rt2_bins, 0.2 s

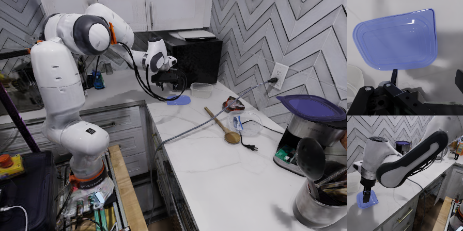R 529 357 87, 28 16 -94, -81 57 -14, 81. Camera 112 -558 582, 36 74 -57, 90 -44 -1

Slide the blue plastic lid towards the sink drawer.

0 147 136 122 132 134 140 7
